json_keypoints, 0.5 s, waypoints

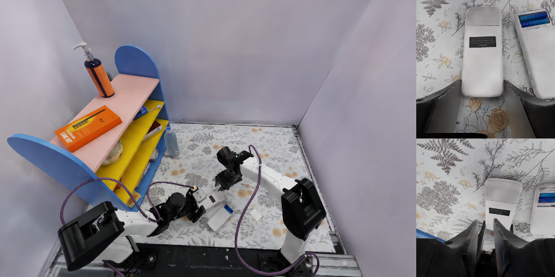R 284 -43 77, 11 14 -99, -83 -54 -16, 19. L 212 38 27, 49 -74 -47, -83 -56 2, 53. Camera -75 8 859, 64 1 -77, 4 -100 1
{"right": {"points": [271.1, -59.7, 195.7, 300.1, -32.8, 80.7, 267.6, -54.0, 74.3]}, "left": {"points": [153.3, 126.4, 83.4, 181.5, 17.5, 27.8, 242.2, 58.8, 26.1]}}

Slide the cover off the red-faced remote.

{"right": {"points": [273.3, -52.5, 168.5, 292.3, -38.2, 49.3, 260.3, -59.3, 47.9]}, "left": {"points": [153.7, 128.4, 77.1, 188.5, 23.4, 21.7, 238.2, 57.0, 21.8]}}
